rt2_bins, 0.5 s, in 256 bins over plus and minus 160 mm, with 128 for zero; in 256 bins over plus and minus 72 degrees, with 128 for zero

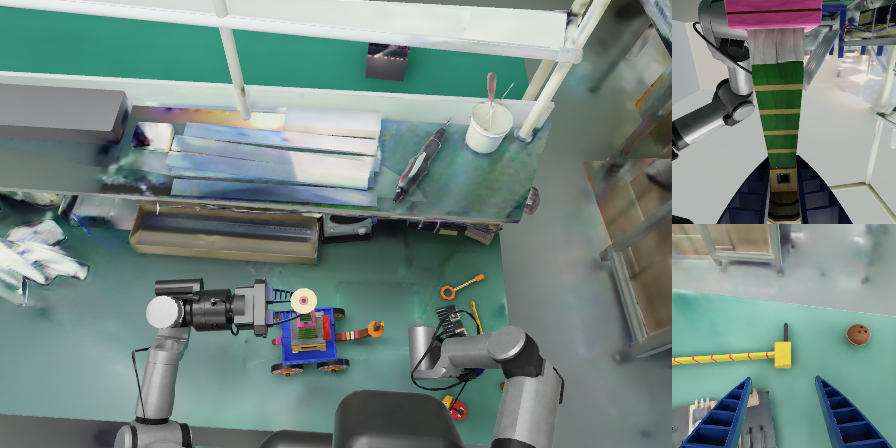R 331 -353 40, 16 -70 -70, -98 -18 -3, 54. L 349 123 387, 13 -99 0, 99 13 0, 20. Camera 57 56 1356, 45 1 -89, 6 -100 2

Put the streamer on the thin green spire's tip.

0 133 108 111 129 128 128 149 128 128 128 128 128 128 238
